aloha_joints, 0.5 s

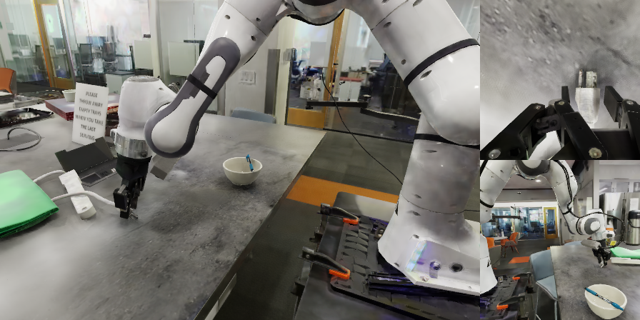R joints -5 42 16 -107 -23 157 7, 669 144 32, 19 7 -98, -32 95 0, 43. Camera 145 624 461, 37 -84 -39, -91 -42 3
[-0.088, 0.727, 0.286, -1.859, -0.397, 2.749, 0.118, 0.48]

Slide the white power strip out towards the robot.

[-0.077, 0.730, 0.275, -1.859, -0.399, 2.764, 0.124, 0.00]
